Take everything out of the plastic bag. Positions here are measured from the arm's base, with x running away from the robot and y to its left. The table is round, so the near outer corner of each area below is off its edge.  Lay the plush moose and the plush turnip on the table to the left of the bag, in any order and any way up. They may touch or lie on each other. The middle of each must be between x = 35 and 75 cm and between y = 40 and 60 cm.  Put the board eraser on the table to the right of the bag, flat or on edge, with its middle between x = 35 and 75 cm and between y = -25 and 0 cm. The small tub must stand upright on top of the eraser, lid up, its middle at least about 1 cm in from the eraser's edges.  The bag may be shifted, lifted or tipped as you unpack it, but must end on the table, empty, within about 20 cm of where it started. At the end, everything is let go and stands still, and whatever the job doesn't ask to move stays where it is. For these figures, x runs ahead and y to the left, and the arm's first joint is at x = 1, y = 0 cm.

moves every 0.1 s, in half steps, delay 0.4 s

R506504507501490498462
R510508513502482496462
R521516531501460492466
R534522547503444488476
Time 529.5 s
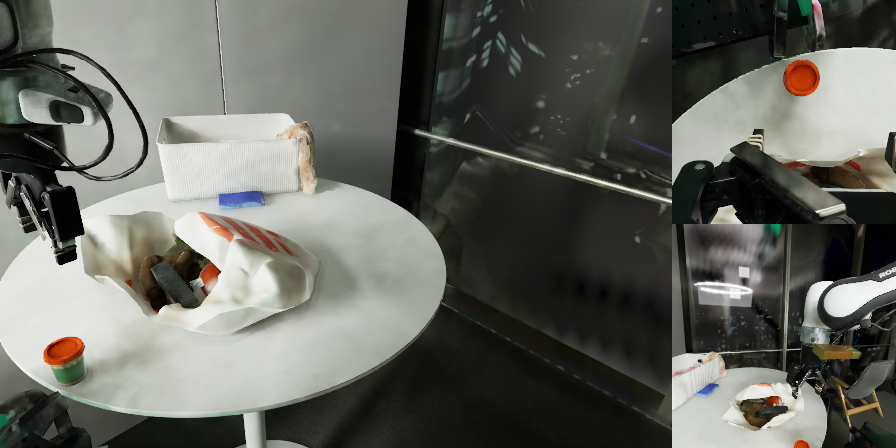C528 R411579374490599505422489562088e402487256

R539526561504432486485
R540528568504426486495
R541528572502422486500
R540528574502420486500
R540528574502420486500
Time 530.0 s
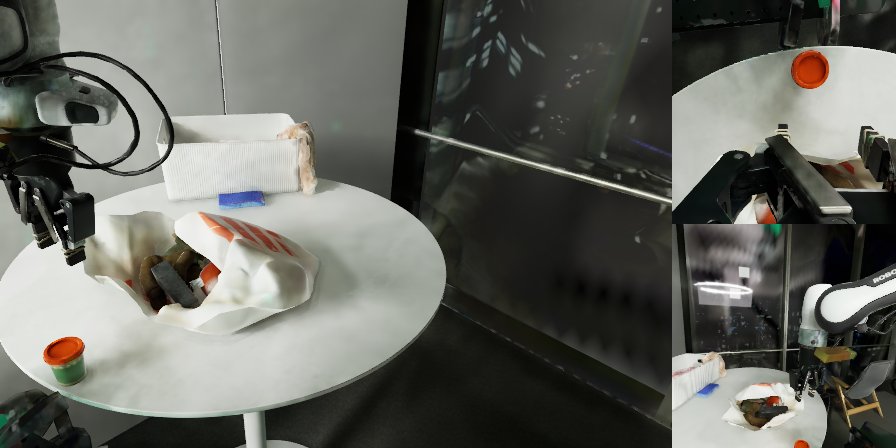C528 R414582377493600504412492546053e403485259

R542528575502420486500
R542528575502420486500
R542528575504420486500
R539528571504424486500
R538526569504428486500
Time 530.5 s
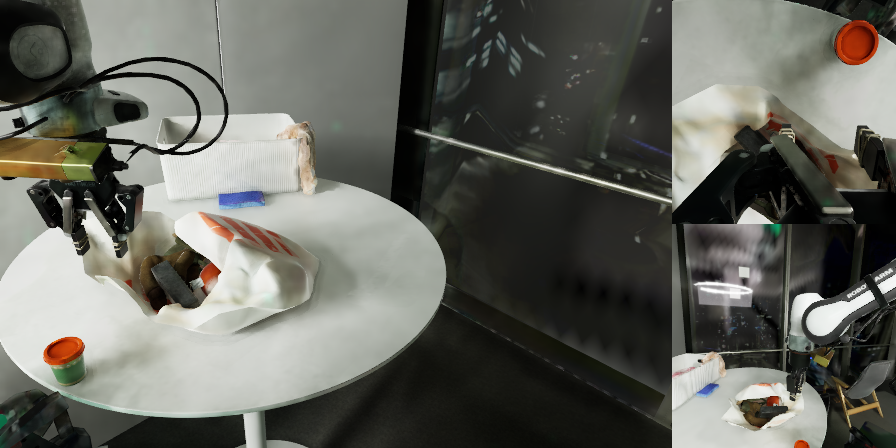C528 R421587387501600505400501500050e409478273

R531522559503438488500
R527516553502448490500
R520510544503462493500
R515504535502472494500
R510500526504482495500
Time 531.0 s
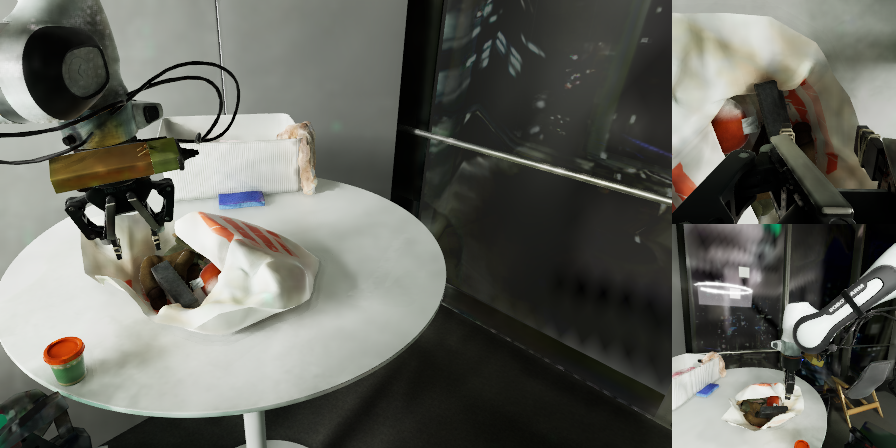C528 R429593398506599508411509455050e413475285

R506498520503488497500
R504496515503492497500
R504496515503494497500
R505494513503494497500
R505494513503496499500
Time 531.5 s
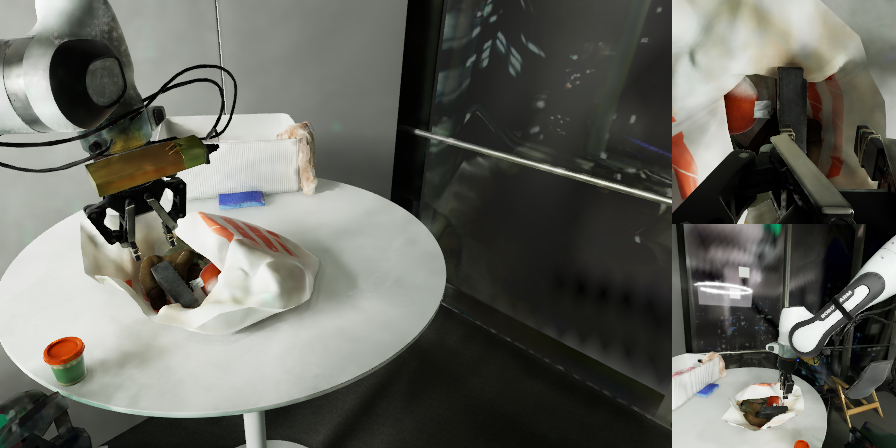C528 R432595402508599509422512439050e415474292

R504496511
R503498508
R500500504
hold
hold
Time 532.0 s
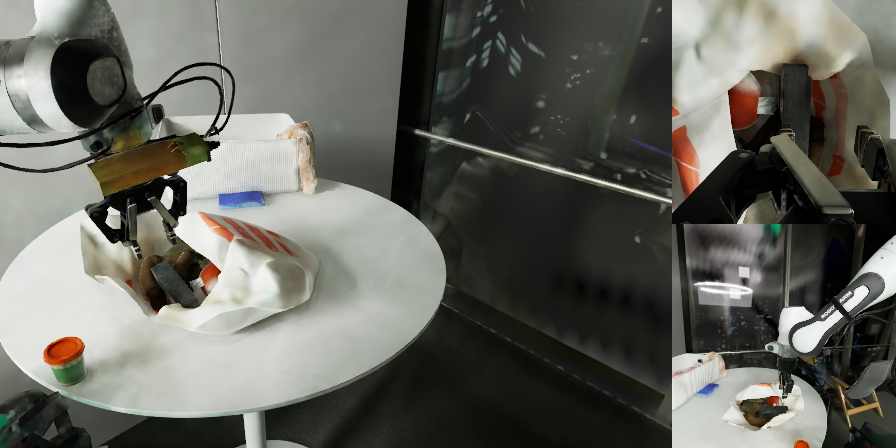C528 R432595403508599511423513437050e415474292

hold
hold
hold
R503520508
R504538517502498501500
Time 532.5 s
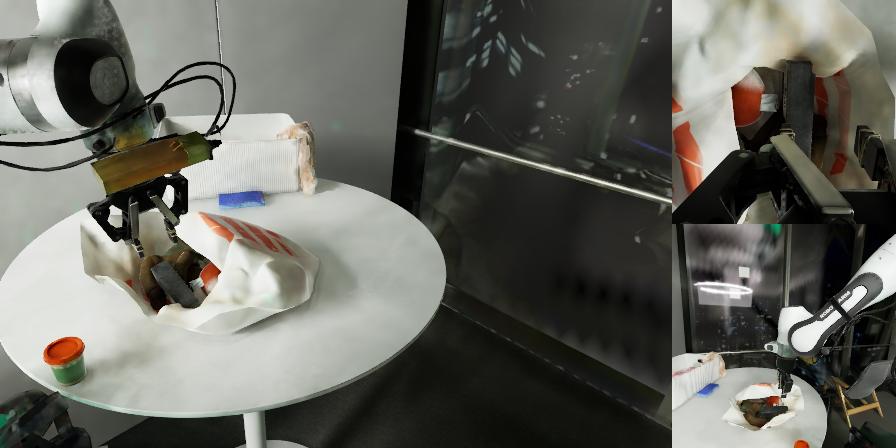C528 R432595404508599511424513437050e416474293

R509584530
R513622541501498503500
R513630534
R514624528
R513596521
R510570517
R509544515
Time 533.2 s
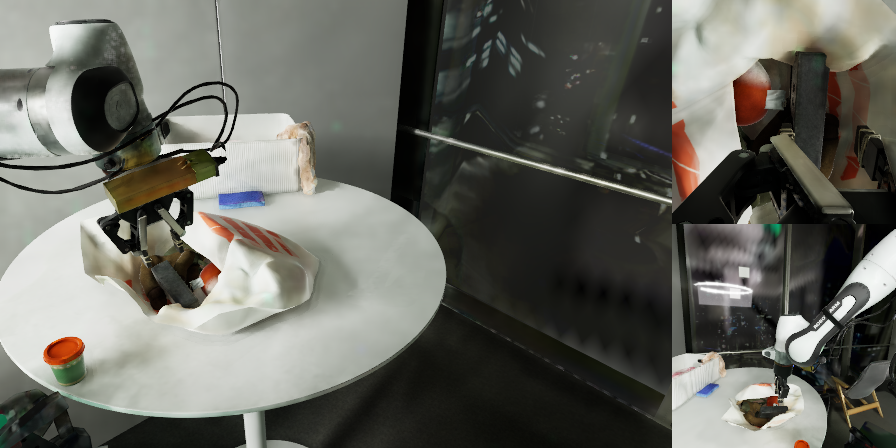C528 R432604409508599513425514436050e418475302

R507528509
R506514507501504498460
R506506502503504499460
R504500502503504499460
R504500500500506500463
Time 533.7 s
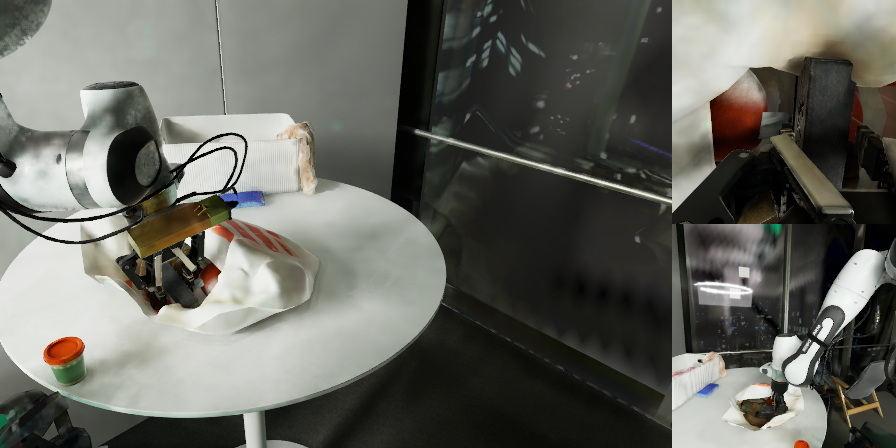C528 R434621412507599512426513434050e421477319

R503500497500506500469
R503500497500506500469
R503500497500504500469
R503500497
hold
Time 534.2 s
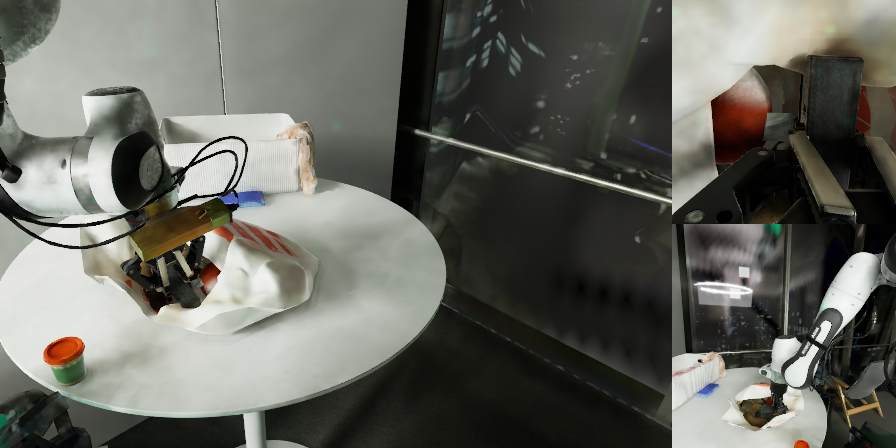C528 R434622412507599513426514434031e422478321

hold
hold
R497484497
R497468497
R498432495
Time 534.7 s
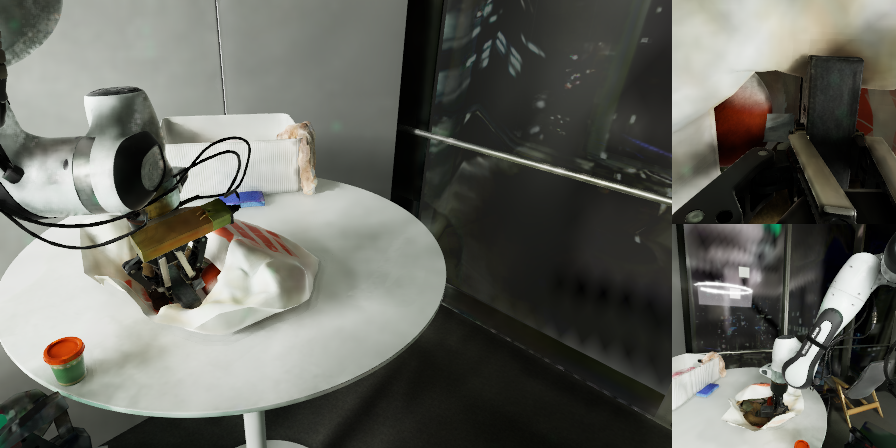C528 R435622412507599513425514436031e422478321

R499396493
R498372490
R495362487
R491378485
R487398484
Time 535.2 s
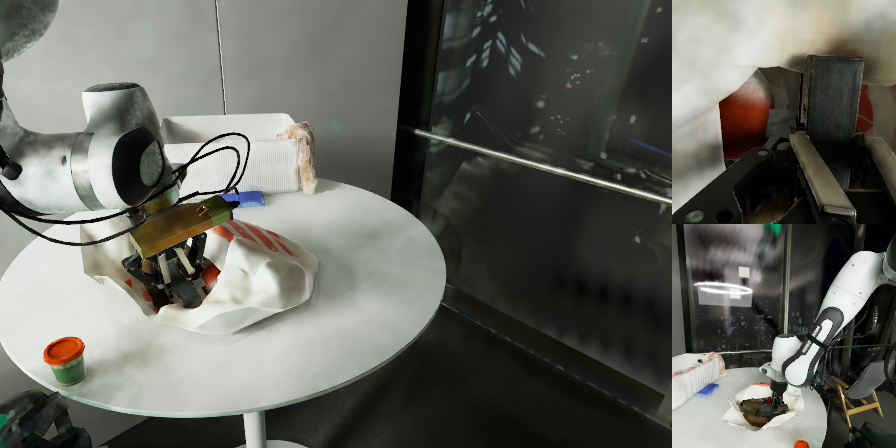C528 R435619413508599513425514436031e421477319

R486428483498496506490
R485450485498496506490
R483472488495496507490
R482484490495496507490
R482490492495496507490
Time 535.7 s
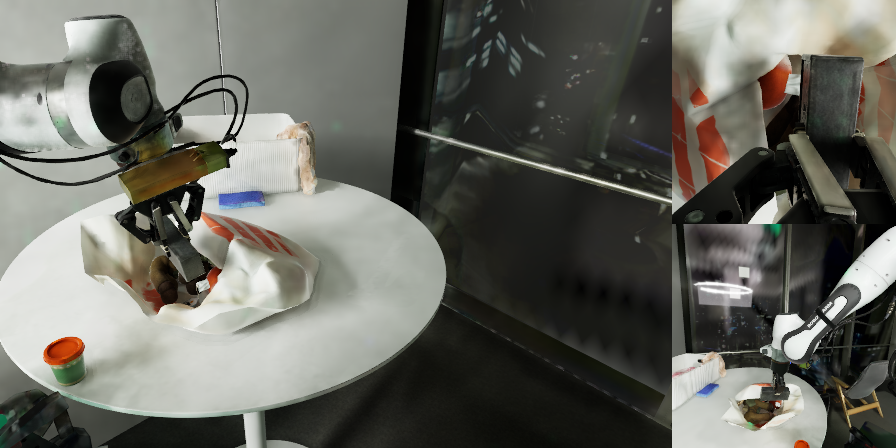C528 R436599413510599514424517437031e418474304

R481490494497496507490
R483490495497496507490
R483490495497494507490
R486490496498496506490
R491492496
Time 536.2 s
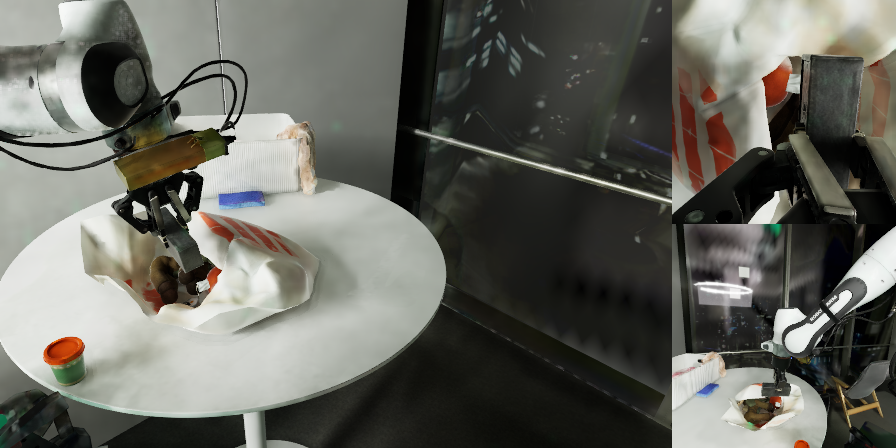C528 R437596412510599513424517438031e417474300

R497494497
R502498496
hold
hold
hold
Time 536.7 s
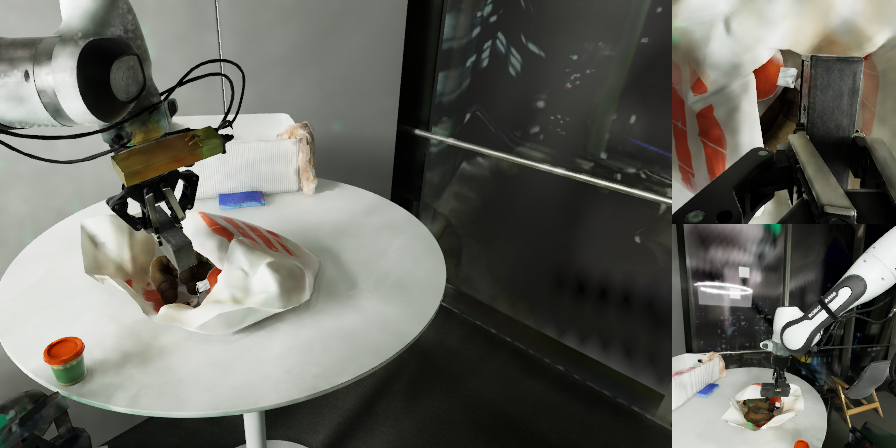C528 R434594412507599512424513436031e417474300

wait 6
R514494497500508504490
R529486498502516512490
R568466495501534527490
R599448493501548538490
R624438495502558546490
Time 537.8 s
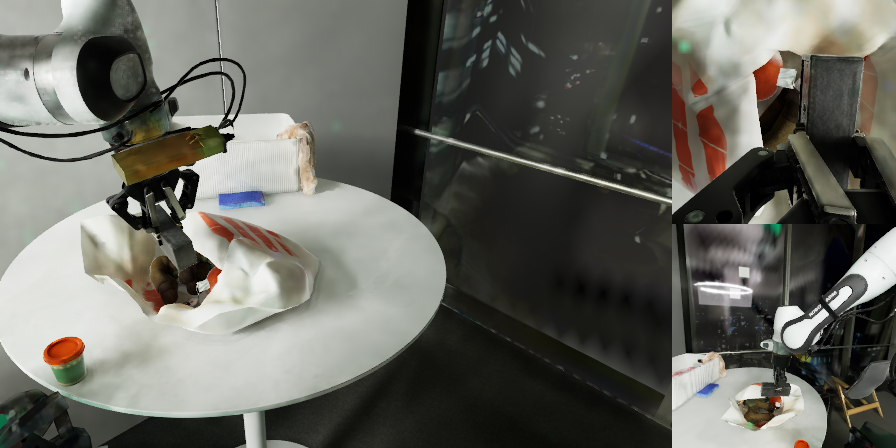C528 R434594411507599512424513436031e417474299

R636440498503562549490
R637466501502562551490
R634494504500564550490
R637528507500564550490
R639554510497564551490
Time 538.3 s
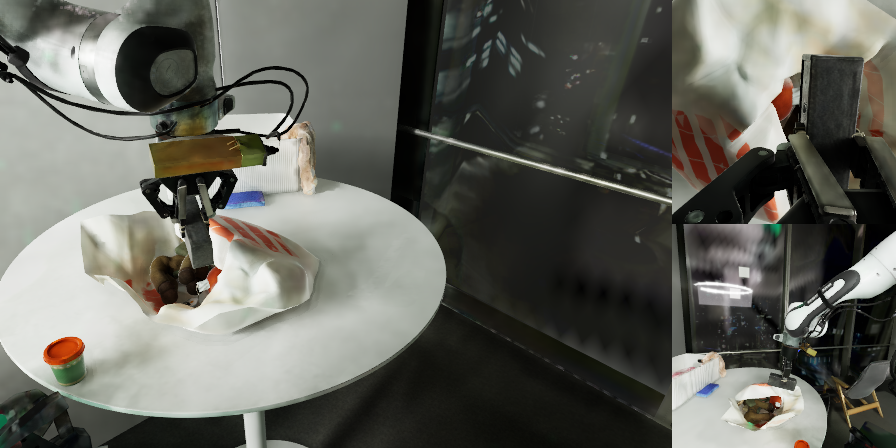C528 R450587409486598514408493462031e421474298

R645568513496564550490
R649572513496562550490
R652574512496562550490
R655574511497562553490
R653576510497562553490
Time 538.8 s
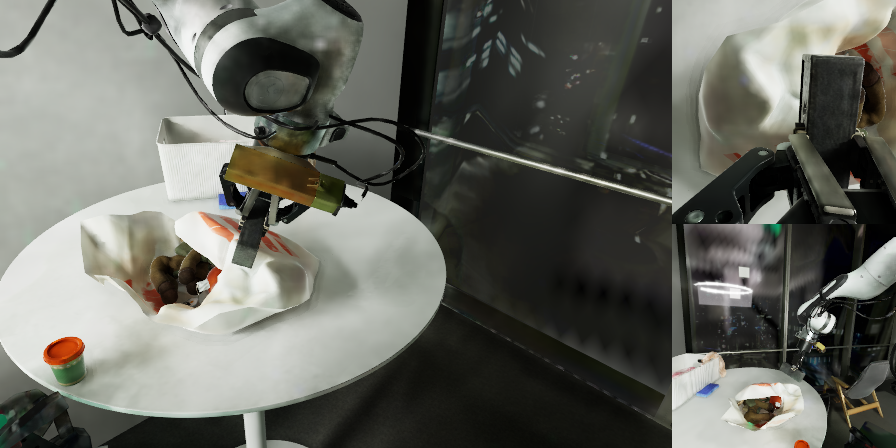C528 R471587406464589527407463498031e428475304

R651580509497562553490
R632592507494556548490
R612604507492548543490
R579612508492530529490
R552614510492516518490
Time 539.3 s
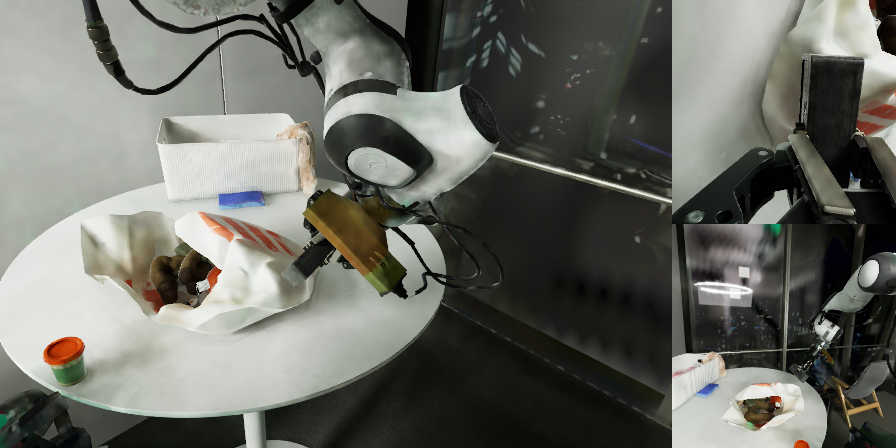C528 R498599406450572549435432534031e444484324

R529602513493506510490
R518588514495502507490
R513566510
R515550505
R517534501497502501514
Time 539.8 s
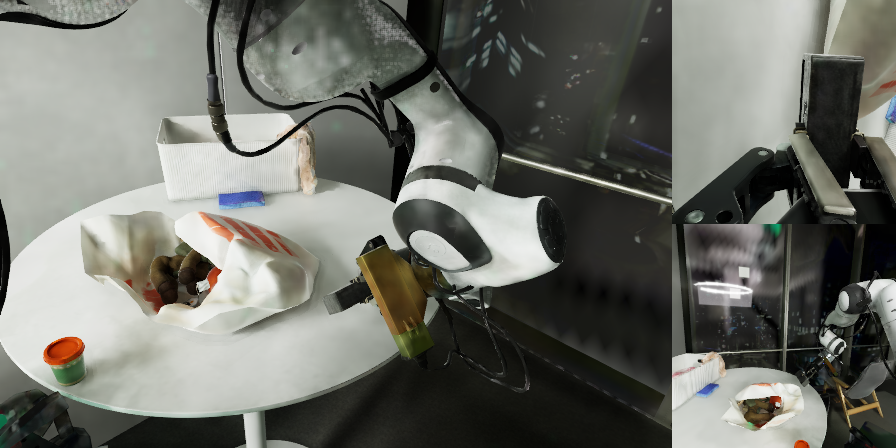C528 R512616405450564559456423546031e457496335

R518524499497502501507
R515518500497502501507
R513518499
R512518498
R510520498
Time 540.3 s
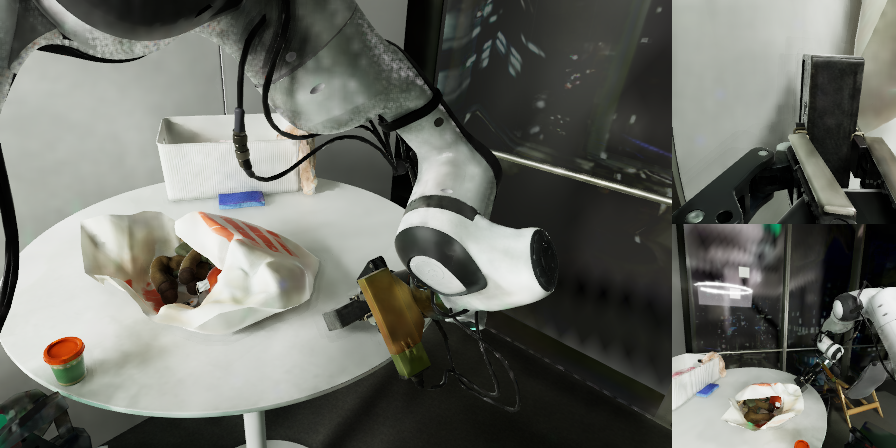C528 R512623407449564558457423547035e461501339

R510518498
R507516499
R504510500
R502504501
hold
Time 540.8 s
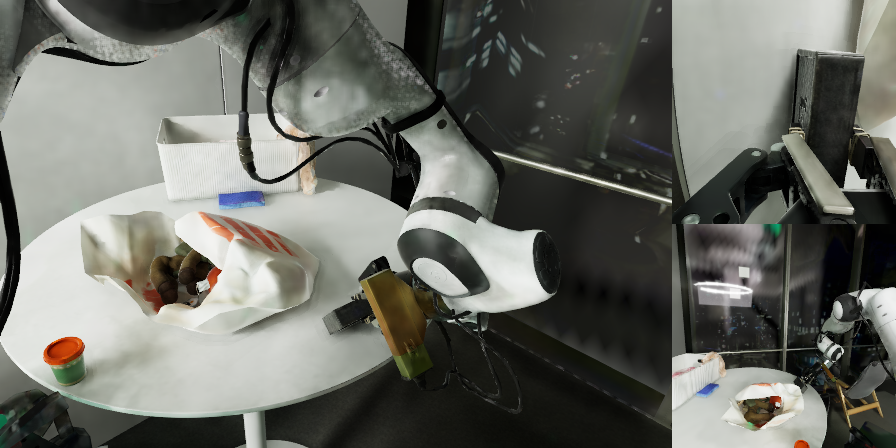C528 R513623407449563558458423547038e461501339

hold
hold
hold
R497498497
R497498497
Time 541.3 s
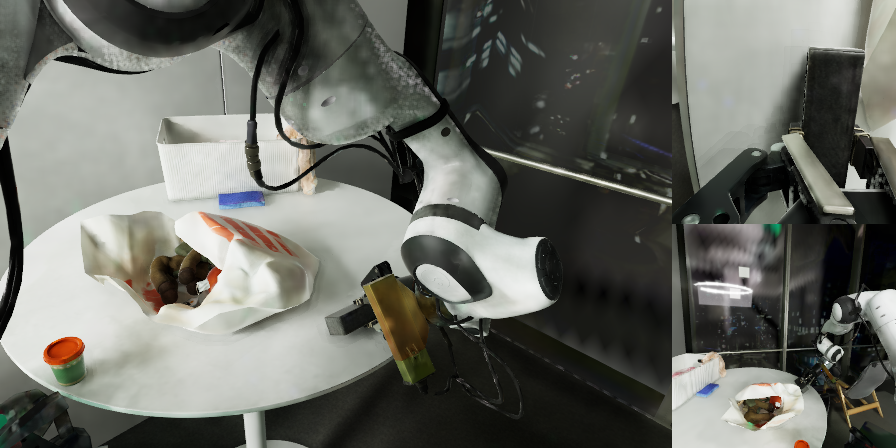C528 R513625407449563558458423547038e463503339

R497498497
R497498497
R496498498
R496496498
R496496498
R498496499
hold
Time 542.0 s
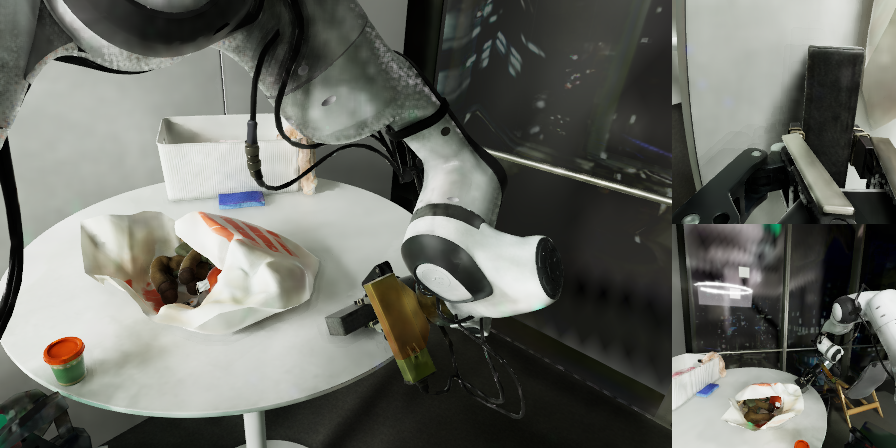C528 R514625407449564558458423548038e463503339

hold
hold
hold
R496502498
R496502498
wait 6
R505492493
R511486490
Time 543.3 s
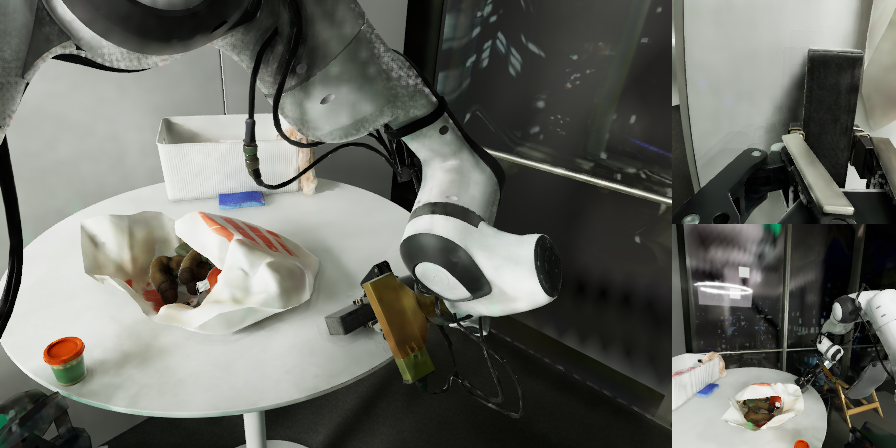C528 R513625407449564557458423548038e462502339

R521470476
R531454463
R516420459493500495532
R496388459489500491532
R432394462482500486529
R376414464478500481520
R329440463476500479511
R305458457475500478500
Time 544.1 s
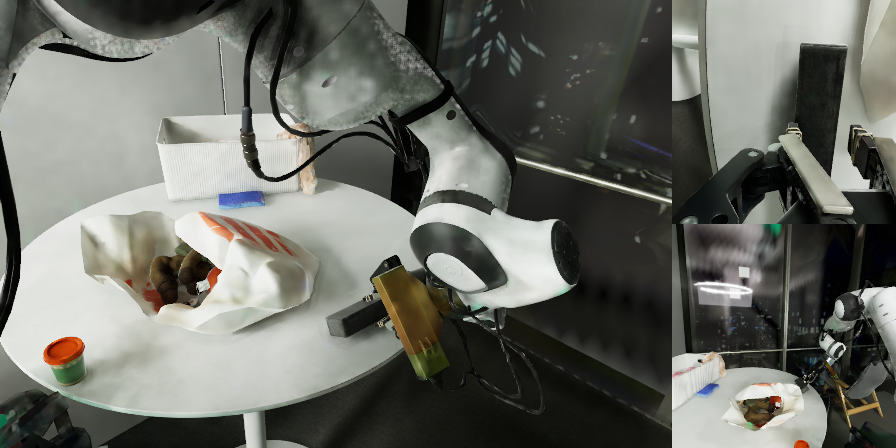C528 R517619402451567556456426550046e460498335

R302462449475502478500
R308460445476502479500
R314454445479502478500
R321452446479504478500
R324454448479504478500
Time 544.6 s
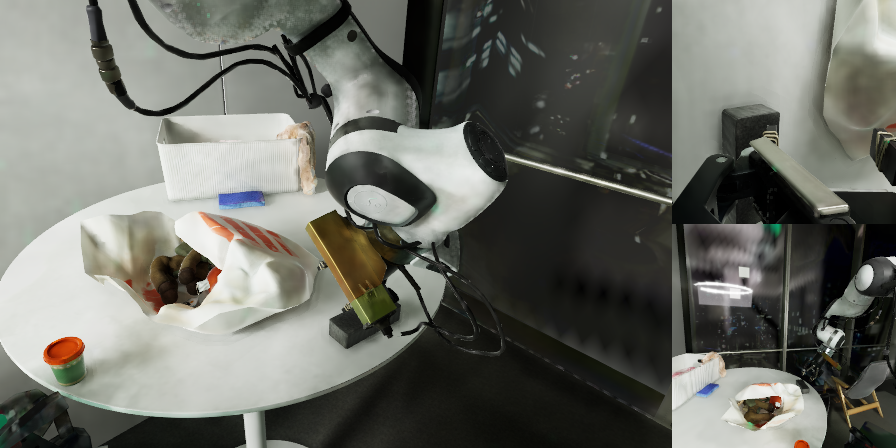C528 R497607397460581543446441560071e441482320

R326456448480504476500
R331460448478504475500
R335462448478506475500
R337474449476506474500
R335484448475506476500
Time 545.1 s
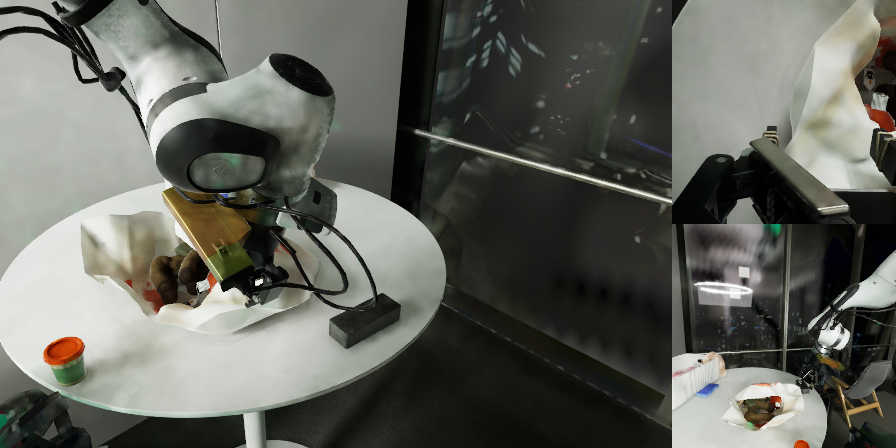C528 R462601389472592528438461568071e421475293

R344498447475504478500
R351506451474504480500
R376508459476504485500
R394508467479504489500
R425506476481502494500
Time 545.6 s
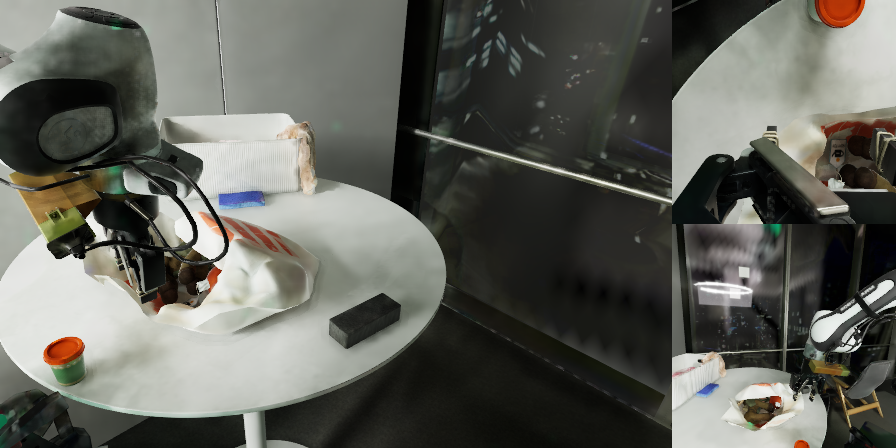C528 R429597382489598514434482573071e405479271

R444502484484502497500
R462496492487502501500
R473492497489502504500
R477490499489500504500
R478490499489500504500
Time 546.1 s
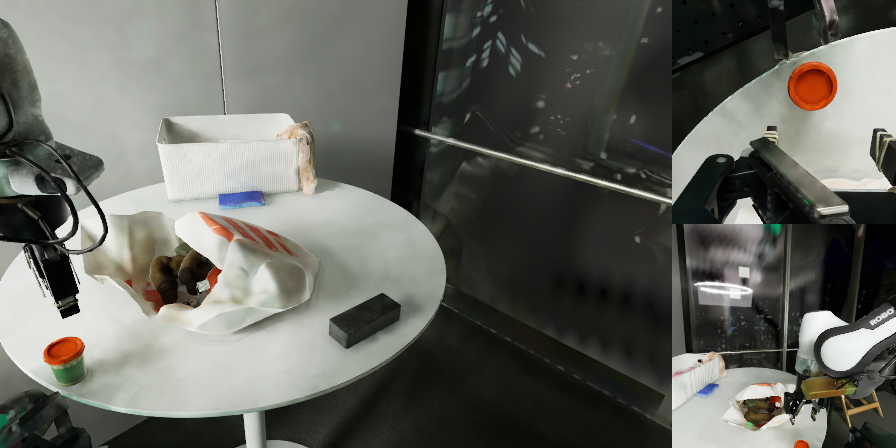C528 R409600375500600505433496574071e400482264

R478490501489500504500
R478488501491500505500
R481490503491500505500
R486496503494500504500
R493500501
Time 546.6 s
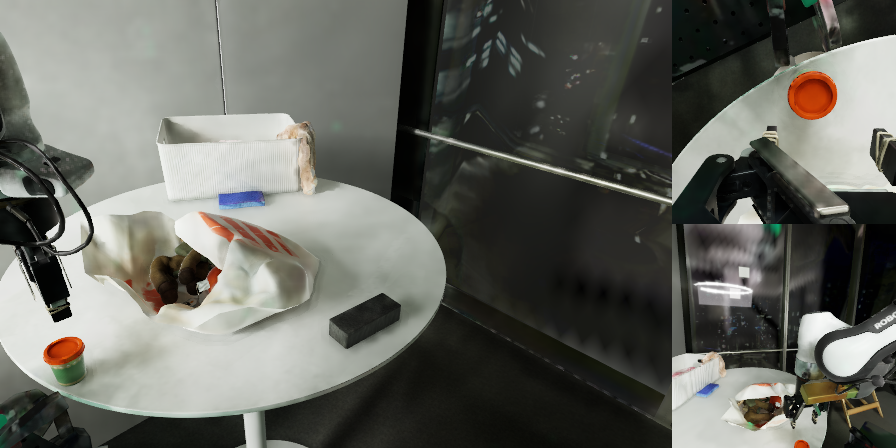C528 R407601374502600504434498575071e400483264

hold
hold
hold
R504498500
R504498500
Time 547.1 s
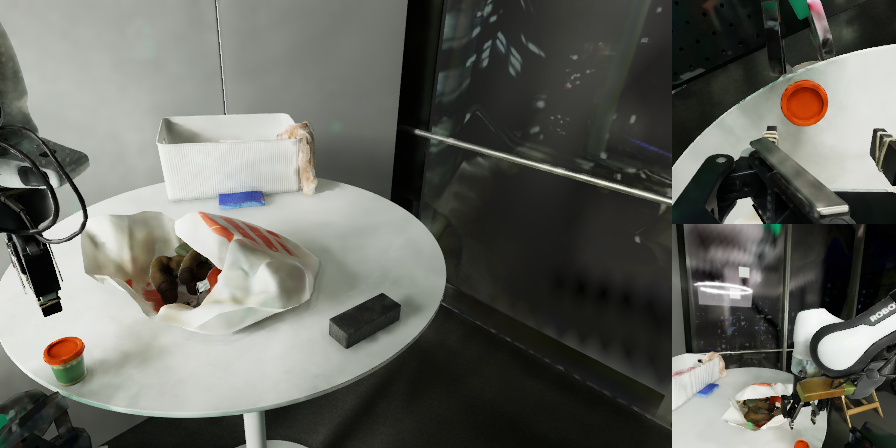C528 R405599374500600500434500575071e400482266

R504498500
hold
hold
hold
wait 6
R502502496
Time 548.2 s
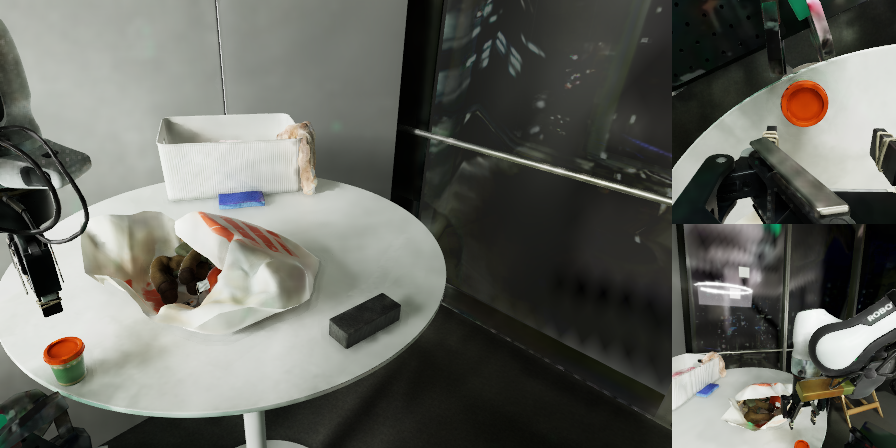C528 R405599375500600500434500575071e401482267

R501522498
R503542499
R504582502
R502616510
R498624510
R494618508
R491596511
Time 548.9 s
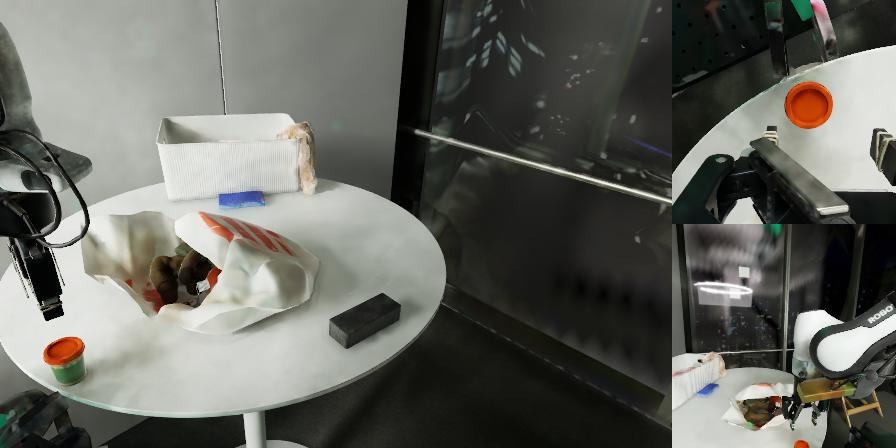C528 R406601374500600500434500575071e401481268

R488578512
R488556512
R488542512
R488526512501500503460
R490516513502500501460
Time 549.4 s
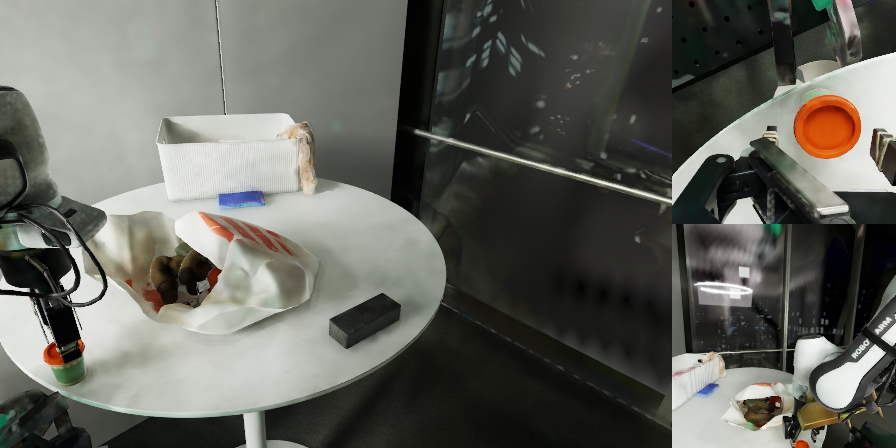C528 R407619373501600500434501575071e403476284

R490510513502498501460
R491506516504498502460
R490506513504498502460
R492506514504498502460
R491506511502498501460
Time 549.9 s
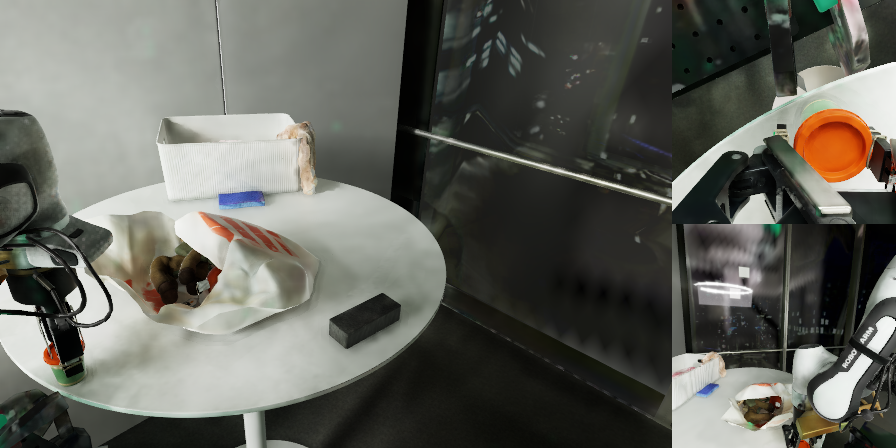C528 R407624373500600499434501575053e405475293

R492506508
R494506504
R496506500
R498506499
R499492497
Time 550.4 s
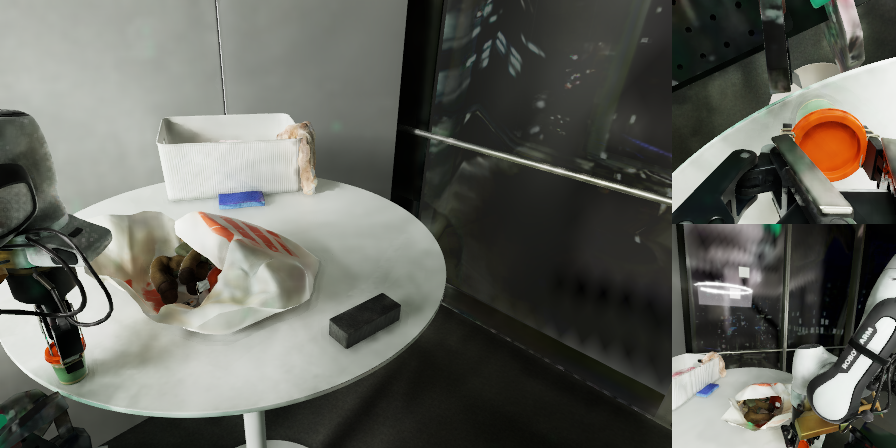C528 R406624375500600500434500575049e405475293

R498478495
R500448491
R500420489
R500404489
R500400489e463530360
R499416487e468530379
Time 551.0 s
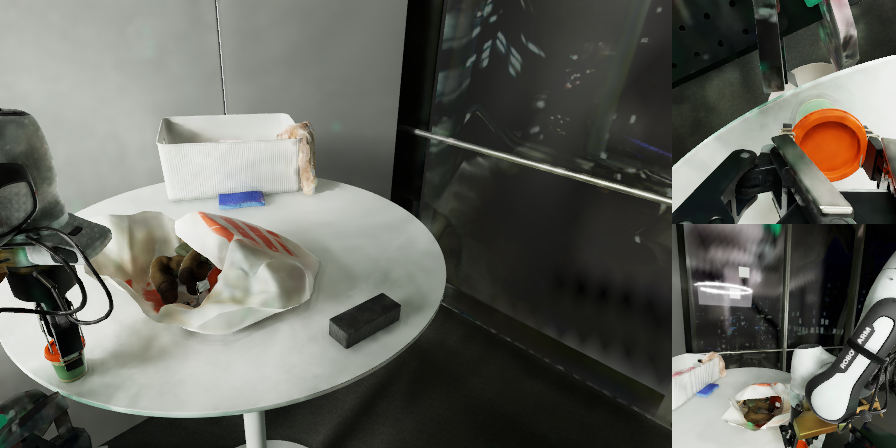C528 R406624375500600500434500575049e405475293

R498436484
R500456485
R498472484
R497480486
R496486485
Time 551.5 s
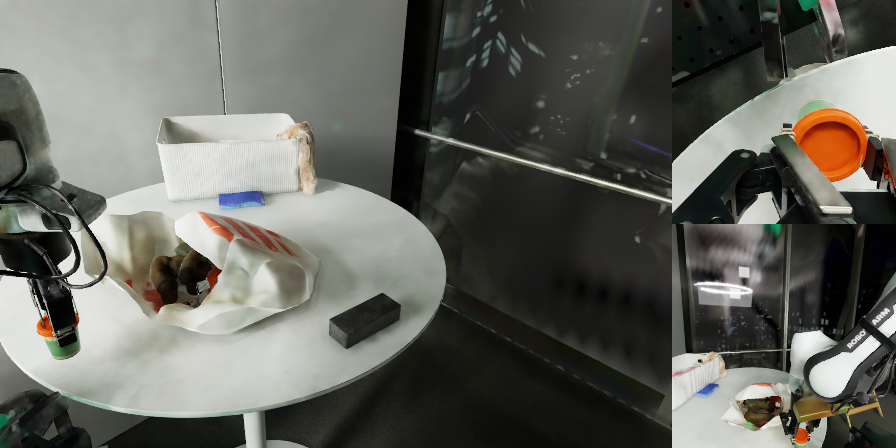C528 R406612376500600500434500575049e402477281

R496486485
R496486485
R498486488
R499488493
R501492494
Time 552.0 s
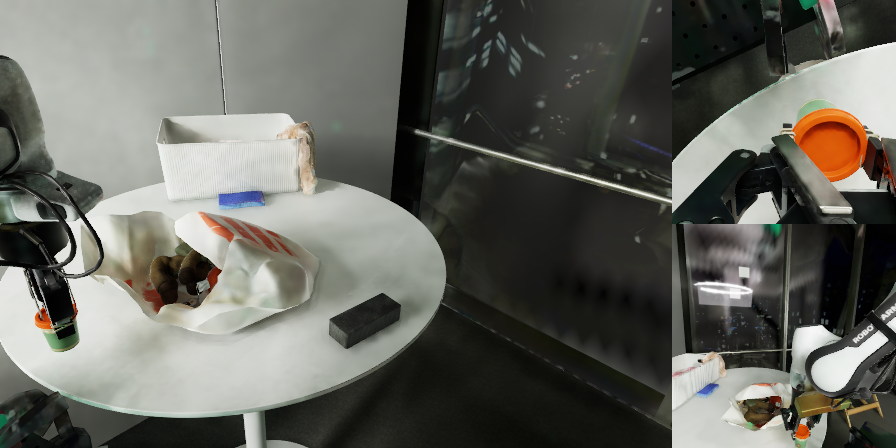C528 R406610375500600500434500575049e400479276

R500498496
R502504496
R502506496
R503506499
R501504503
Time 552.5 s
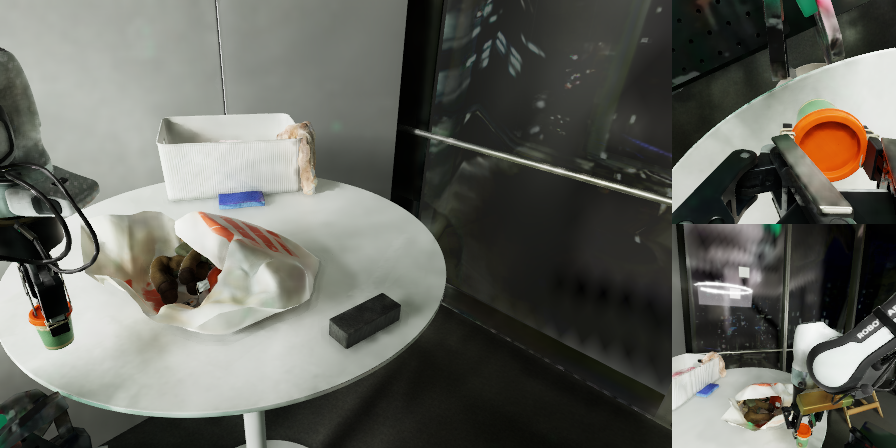C528 R406607374500600500433500575049e400480273

R500502504
R498502504
R498502504
R498502504
R498502504
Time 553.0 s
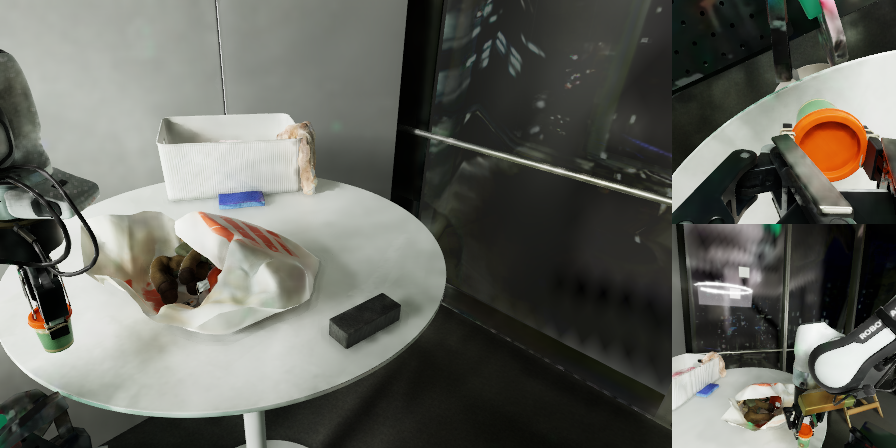C528 R406608373500600500434500575049e400480272

R498502504
R498502504
R498502504
R500500504
R498500504
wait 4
R515484506
R532470512
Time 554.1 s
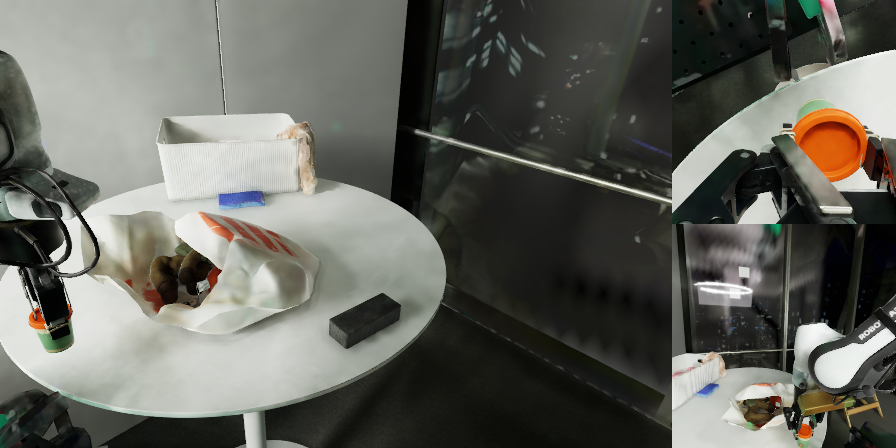C528 R406608373500600500434500575049e400480272

R572438520
R609408526
R643396527
R659396530
R673426529495500496490
R677456529493500497490
R680484532490500498490
R680502537489500500490
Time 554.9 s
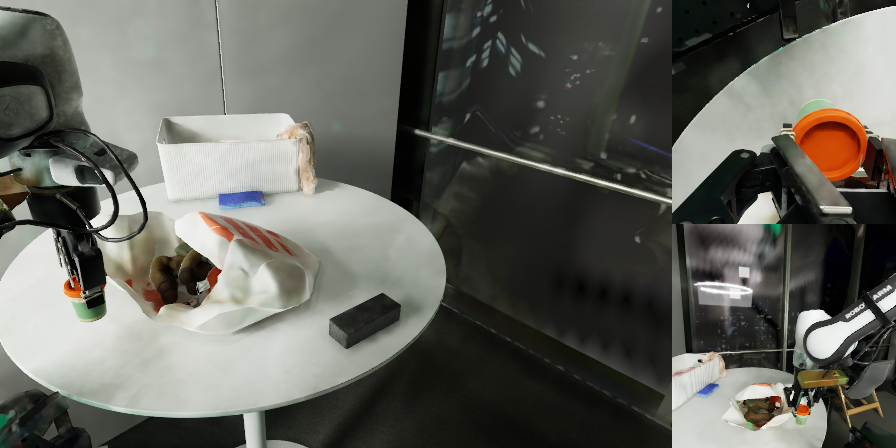C528 R420597380498600503434497575049e400480273

R682512542491500500490
R685516550491498500490
R687524551492498499490
R688530554494498499490
R686542555494498499490
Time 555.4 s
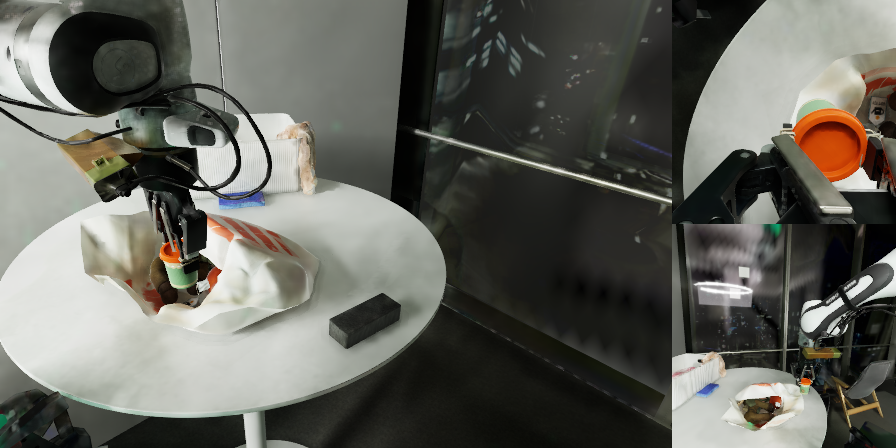C528 R451589386500600503434497575049e404477284

R685552552494498499490
R685560552494498499490
R685564552494498498490
R660574543494498498490
R635580537494498498490
